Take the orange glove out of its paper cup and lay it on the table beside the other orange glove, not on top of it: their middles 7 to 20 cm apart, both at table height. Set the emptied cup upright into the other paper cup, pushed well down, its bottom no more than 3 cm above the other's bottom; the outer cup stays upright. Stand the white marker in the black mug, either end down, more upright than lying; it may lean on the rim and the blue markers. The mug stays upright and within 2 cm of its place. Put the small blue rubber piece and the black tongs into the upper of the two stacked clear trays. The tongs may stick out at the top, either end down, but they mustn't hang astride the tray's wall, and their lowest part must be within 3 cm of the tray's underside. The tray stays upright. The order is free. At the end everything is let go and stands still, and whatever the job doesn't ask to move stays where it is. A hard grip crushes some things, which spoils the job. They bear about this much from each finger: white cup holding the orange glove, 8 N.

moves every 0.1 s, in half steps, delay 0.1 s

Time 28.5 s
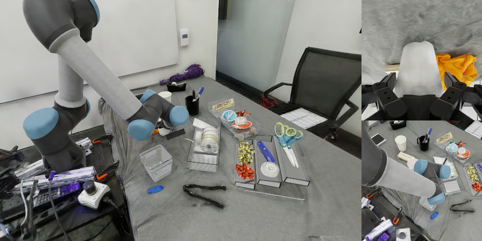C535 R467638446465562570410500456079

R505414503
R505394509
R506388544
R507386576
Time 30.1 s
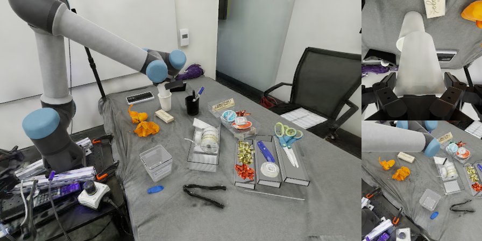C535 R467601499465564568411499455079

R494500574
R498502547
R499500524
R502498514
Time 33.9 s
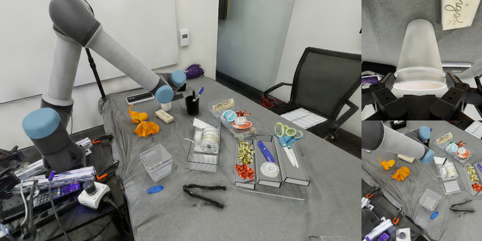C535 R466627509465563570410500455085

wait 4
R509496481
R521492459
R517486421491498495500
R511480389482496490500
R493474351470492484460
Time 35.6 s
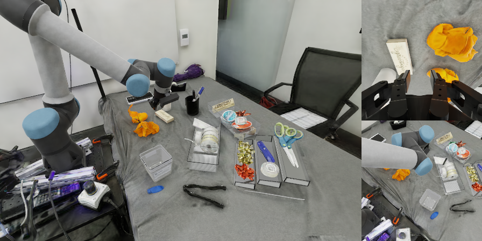C535 R459621451472590533425501434032

R449492277483402480500
R449494277488392484500
R451496277490386485500
R451496277494384485500
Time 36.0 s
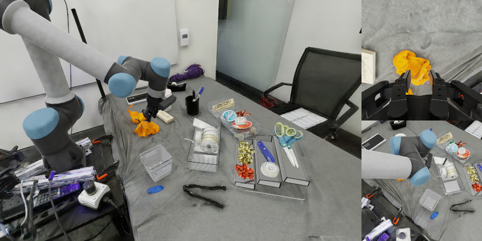C535 R454621428469594517454501411033

R451496277496382484500
R453498278498382484500
R453498278500382484500
R465508279501390480500
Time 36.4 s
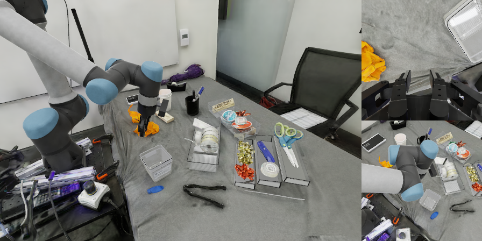C535 R448621397472596499508501400033

R475518279503396477500
R501538286506414473500
R522554293510428470500
R543568316512450468500
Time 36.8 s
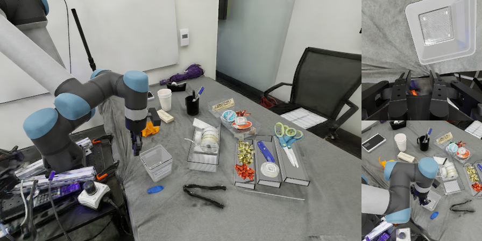C535 R447626372484599494545502411033

R558578338514468468500
R557572375512484472500
R553562404511492476500
R538542438508498485500
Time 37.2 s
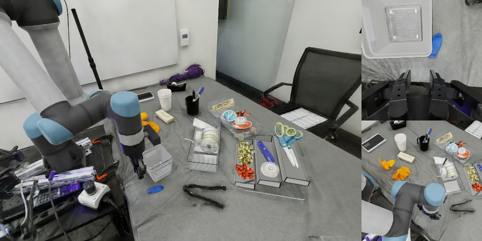C535 R454634355496600499554501416033

R525526462505498489500
R515512478501500494500
R509504489
R507500493
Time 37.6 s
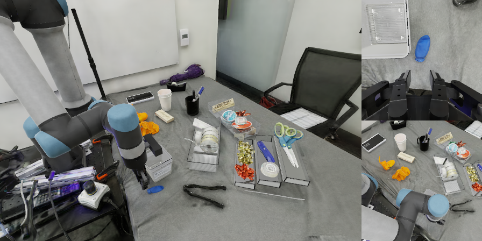C535 R456637352499600500554501416033

R505498495
R504498497
R502498498
hold
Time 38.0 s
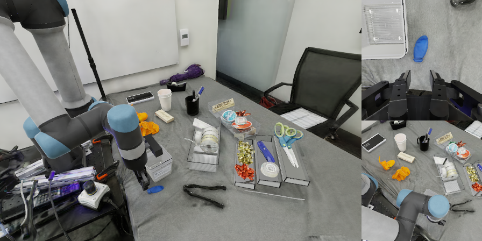C535 R456637352500600500554500416033

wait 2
R503524506
R504550514
R504574518
R503592520
R500584518
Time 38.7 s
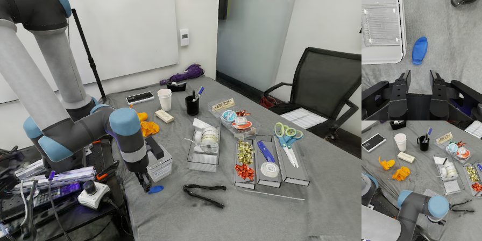C535 R457644352501600499554499416033

R500572514
R498554512
R497540510
R495528509
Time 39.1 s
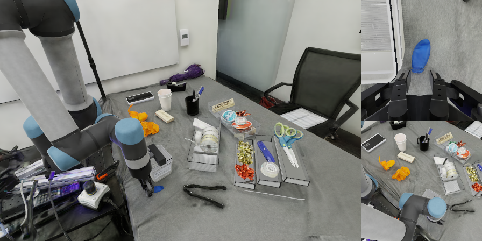C535 R458650353501600499554499416033

R495518509
R495512507
R495508507
R500500500500500500500
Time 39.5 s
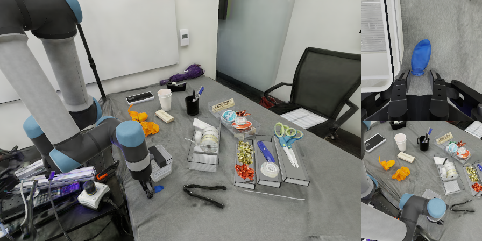C535 R458652353501600499554499416033

R500500500
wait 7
R497498505
R493496509502498502500
R493496509
R495496509
R497498506
R499500504
hold
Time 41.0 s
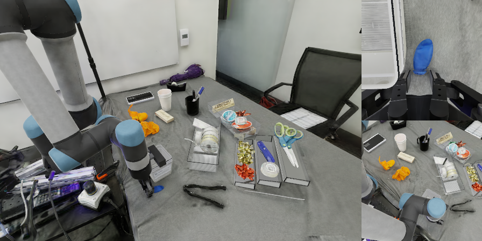C535 R457651354500600500554500416033

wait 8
R500498500
hold
hold
hold
hold
hold
hold
R500500500500498500500
hold
hold
hold
hold
R500500500500500500487
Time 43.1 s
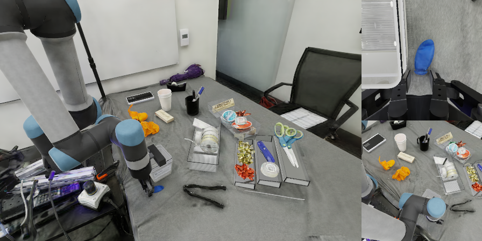C535 R457651354500600500555500417033

R500500500500500500487
R500500500500500500487
hold
R500486500
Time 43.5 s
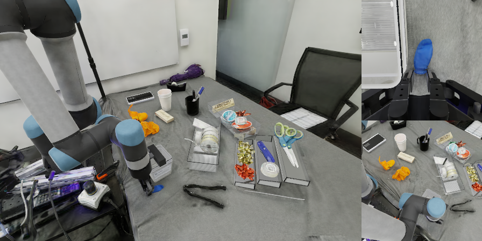C535 R457651354500600500555500417020

R500474500
R500458500
R500446500
R502454498
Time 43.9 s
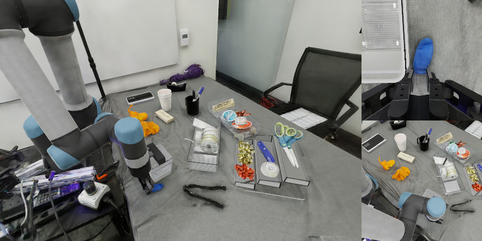C535 R457647354500600500555500417020

R502466498
R502480498
R504490497
R504494497
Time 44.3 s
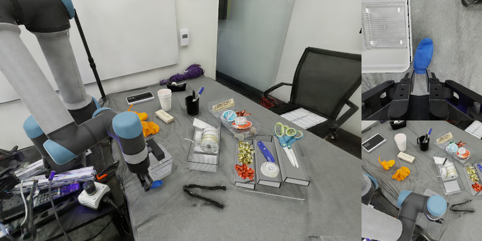C535 R457644354500600500555500417020

R504496497
hold
hold
hold
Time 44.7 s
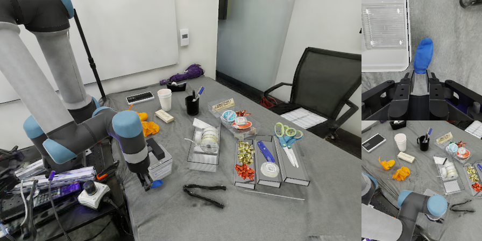C535 R457643354500600500555500417020

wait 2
R505478489500506502500
R509452481500510502500
R513416478500518502500
R513386480498522502500
R512374500498528502500
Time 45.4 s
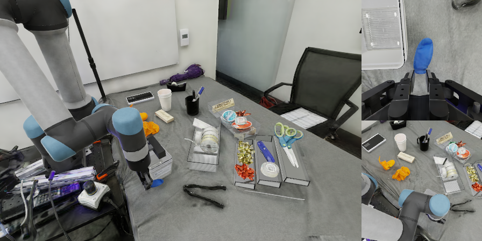C535 R459637352499600500551501414020

R511370519497530505500
R509396561497534506500
R507422596497536506500
R505450621497536508500
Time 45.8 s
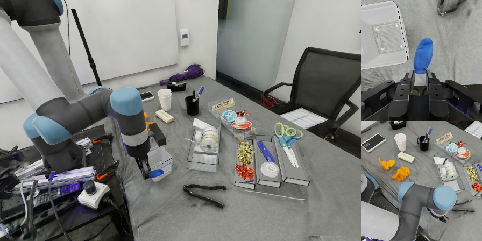C535 R460623356498600499540500408020

R503470635497536508500
R501484621497530508500
R500492605497526506500
R500496571499518504500
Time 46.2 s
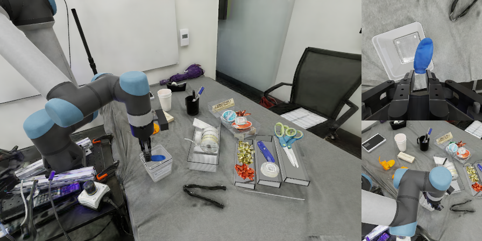C535 R461619371494600499526501404020

R500498544498510502500
R499498522
R499498510
R499498504
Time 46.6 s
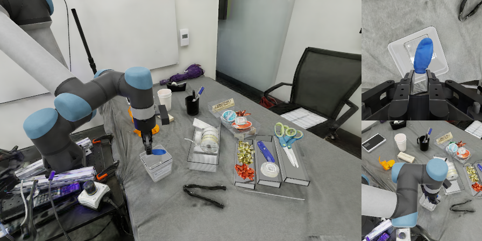C535 R461619377493600499522500402020

hold
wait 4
R500530500497500510500
R502558502497500521500
R503588504494500531500
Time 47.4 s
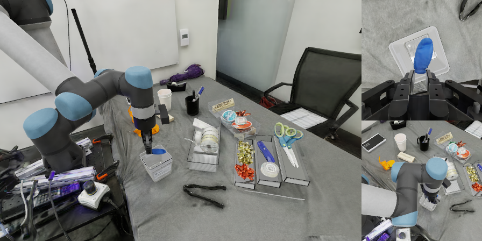C535 R461620377491600498522500402020

R503608504493500537500
R503602504493500535500
R503592504492500531500
R500564502495500523510
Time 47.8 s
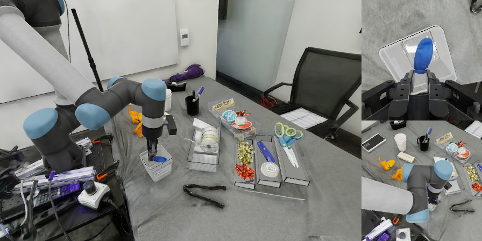C535 R461632377477597495522500402020

R500542502496500515510
R500526500499500508510
R498514500501500504510
R498510500
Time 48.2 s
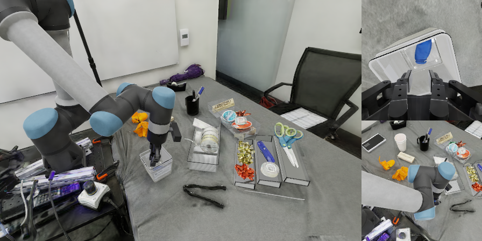C535 R461636377472596494522500402030

R498506500
R500506500
R500504500
hold
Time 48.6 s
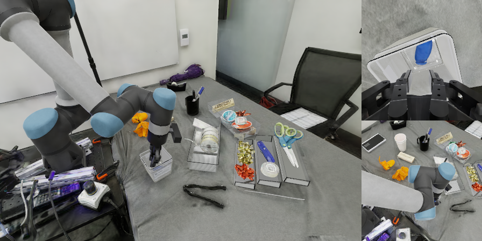C535 R461637377471596494522501402030

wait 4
R498466500502500488500
R498436498505500477500
R500410498506504469500
R503396495507506463500
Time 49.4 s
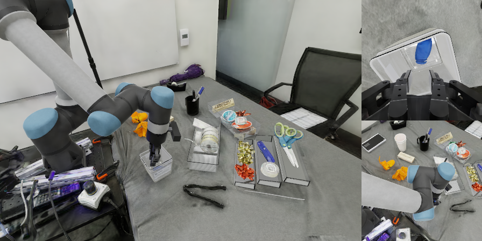C535 R461633377477597495522501402030

R533416479503522475540
R562442465500536488540
R605470443499548504540
R641488426498558516540
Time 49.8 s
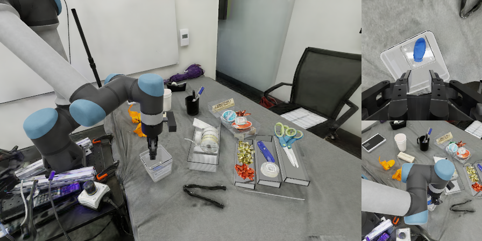C535 R466623374486599499512500401042

R665502410499552524534
R680510402500544528519
R688518397502536528507
R692522397504532526506
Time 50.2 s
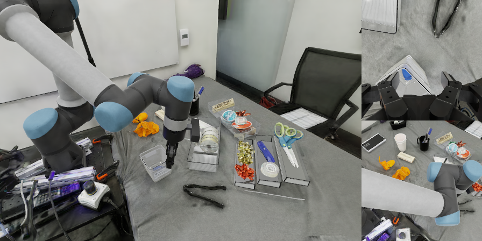C535 R487623364476597503491500400075

R682526402503532522500
R671528410502532518500
R641526428502528512500
R613524442501524508500
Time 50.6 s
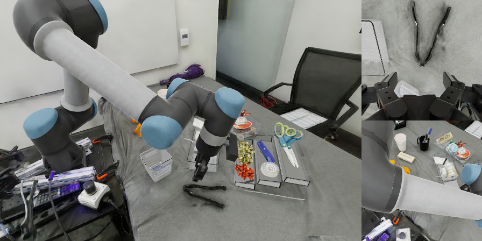C535 R509626352469595507478500402076

R574518464501518506500
R543512478501512504500
R523508489500506502500
R509506495
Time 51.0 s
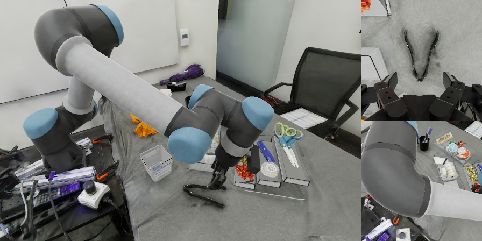C535 R518628347467594510471500404076

R504504497
hold
hold
hold
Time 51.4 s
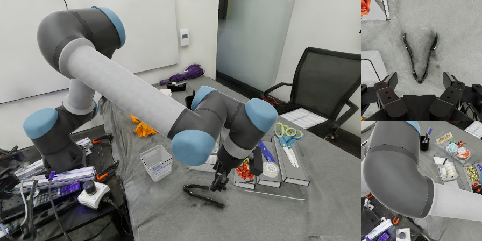C535 R518628347467594510471500404076

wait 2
R498524502
R498550502500502500500
R498578502
R498598502
R498602502
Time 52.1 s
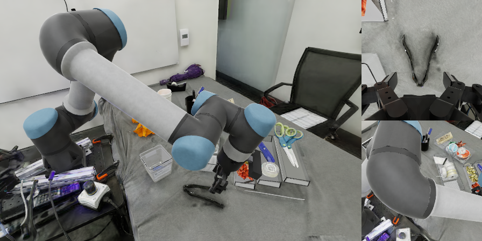C535 R518635347467594510471500404076

R496602503
R496586503
R496572501
R498548500
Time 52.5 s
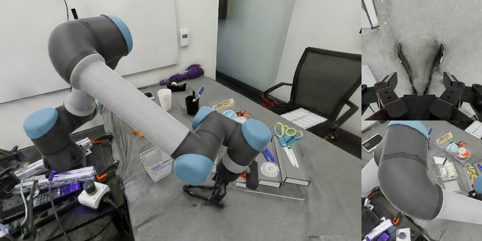C535 R518647347467594510470500405076

R498532500
R498518500
R498510502
R498506502
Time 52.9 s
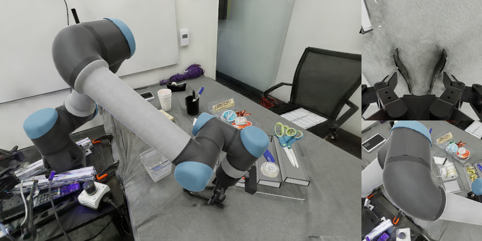C535 R518649347467594510470500405076

R498504502
R498504502
hold
hold
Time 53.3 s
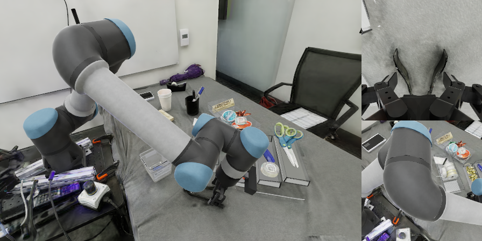C535 R518650347467594510470500405076

hold
hold
hold
R500498500500500500460
R500498500500500500460
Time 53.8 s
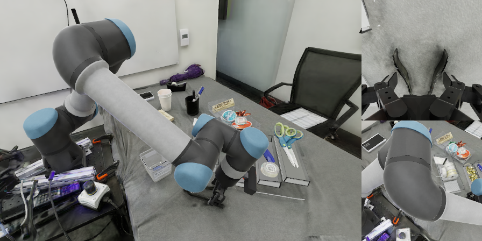C535 R518650347467594510470500405076

R500498500500500500460
hold
R500498500500500500460
R500498500500500500460
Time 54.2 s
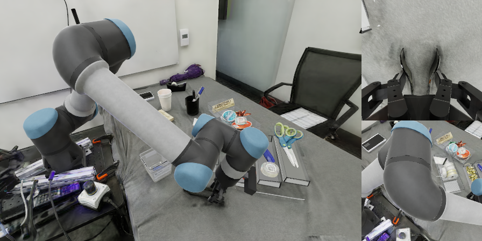C535 R518650348467594510470500405036

R500498500500500500464
R502498500500500500464
R502472500500500500475
R502444500500500500486
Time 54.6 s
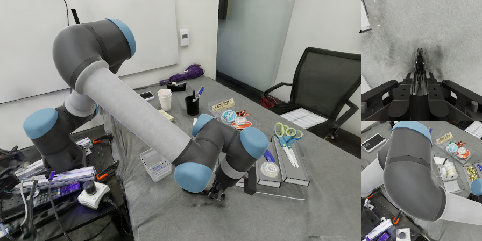C535 R518649348467594511470500405014

R492400503497510490486
R485364506493520479486
R473336510485532466490
R461320513480544456490
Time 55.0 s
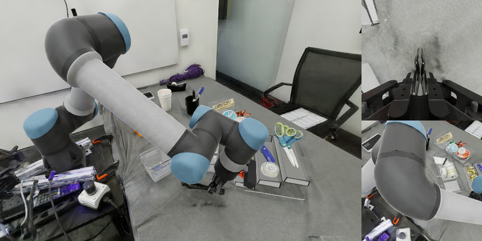C535 R516638348472595511466500406014

R448312519475550449490
R439310525470552446490
R420322537466550442490
R404332548461546441490
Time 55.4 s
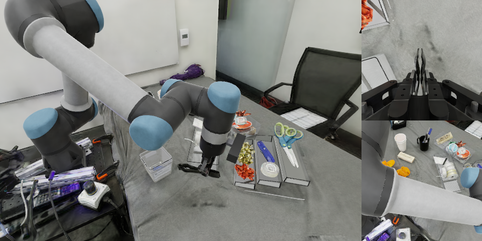C535 R510616351493600503447499415014

R382362563455538440490
R365388577453532440490
R348418586447532439490
R339440589443536437490
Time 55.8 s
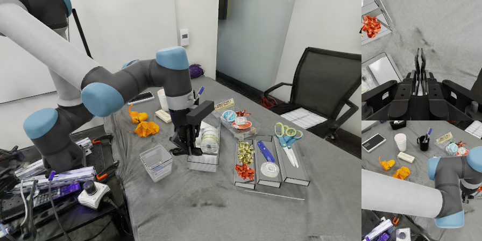C535 R496600359517597484434499425014

R344460582441538442490
R351472575442540445490
R377482560451534454490
R401486546459528463490
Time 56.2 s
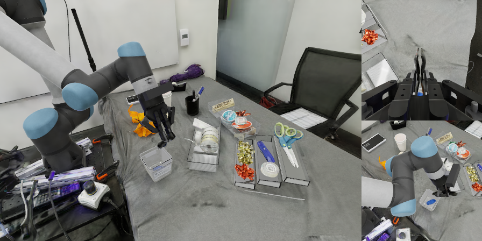C535 R478596369533584457423499437014

R433490529472520476490
R458492518484512484490
R477494509491506491490
R488494504495502495490
